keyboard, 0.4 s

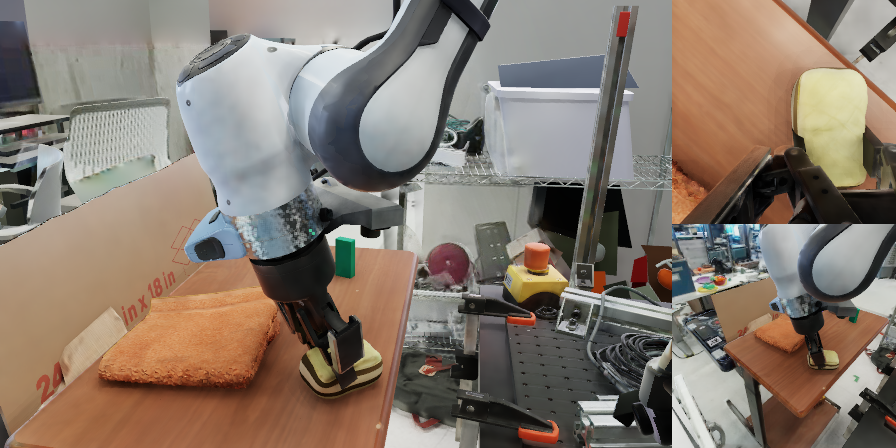R -2 337 558, 29 94 19, 53 0 -85, 41. Camera 363, 0 30 95, 100 0 0

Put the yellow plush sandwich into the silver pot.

> a1 r26 w6 x40
